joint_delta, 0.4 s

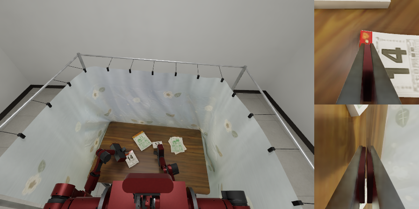R joints 99 -108 -107 -93 -24 48 -78, 489 -63 83, 85 13 -51, 51 4 86, 1. L joints -90 -91 114 -123 -19 89 26, 453 220 58, 36 -53 -77, -82 -58 1, 0. Camera -66 -11 1236, 69 -2 -72, 0 -100 3

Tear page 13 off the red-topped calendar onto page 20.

R486541645463462467530499
